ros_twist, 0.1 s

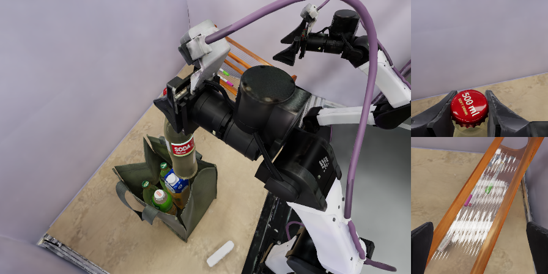R 244 -328 398, 99 -2 -17, 0 -99 11, 90. L 363 219 594, 97 -23 1, -23 -97 -1, 27. Camera 177 438 874, 25 -50 -83, -90 -44 0

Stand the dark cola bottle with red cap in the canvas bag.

right_twist: {linear: {x: 0.000, y: 0.000, z: 0.000}, angular: {x: 0.00, y: 0.00, z: 0.00}}
right_gripper: {position: 0.090}
left_twist: {linear: {x: 0.042, y: 0.138, z: 0.005}, angular: {x: 0.02, y: -0.03, z: 0.20}}
left_gripper: {position: 0.000}
